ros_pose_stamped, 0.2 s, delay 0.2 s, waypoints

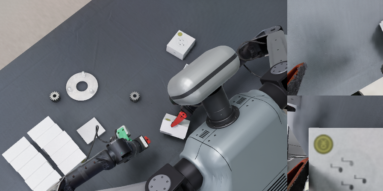R 223 -36 61, 6 81 -58, 31 -57 -76, 88. L 224 154 101, 10 -39 -91, -19 -91 37, 91. Camera -81 399 1390, 32 -28 -90, -66 -75 0
right_pose: {position: {x: 0.2231, y: -0.0357, z: 0.0607}, orientation: {x: -0.880, y: -0.126, z: -0.097, w: 0.448}}
right_gripper: {position: 0.0876}
left_pose: {position: {x: 0.2236, y: 0.1541, z: 0.1013}, orientation: {x: 0.975, y: -0.083, z: 0.068, w: 0.195}}
left_gripper: {position: 0.0914}

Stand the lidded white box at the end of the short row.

right_pose: {position: {x: 0.2234, y: -0.0356, z: 0.0608}, orientation: {x: -0.880, y: -0.126, z: -0.096, w: 0.448}}
right_gripper: {position: 0.0460}
left_pose: {position: {x: 0.2205, y: 0.0989, z: 0.0993}, orientation: {x: 0.966, y: 0.040, z: 0.089, w: 0.241}}
left_gripper: {position: 0.0916}
